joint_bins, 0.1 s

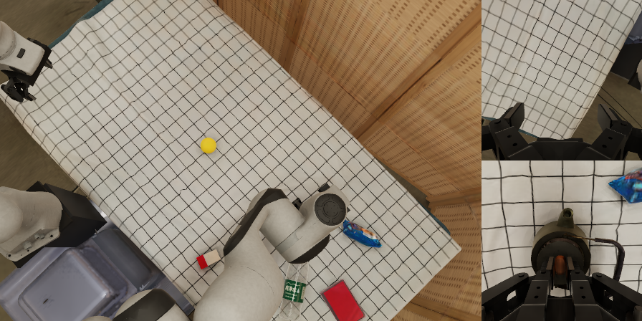R joints -16 23 10 -122 -7 144 -43, 573 -317 85, 0 0 -100, -7 -100 0, 13. L joints 16 -41 10 -153 6 112 40, 293 398 307, -1 -1 -100, -90 -44 1, 85. Camera 382 -243 1255, 15 15 -98, 73 -68 0

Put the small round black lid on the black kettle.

128 129 128 128 127 129 128 0 128 128 128 128 128 128 128 255
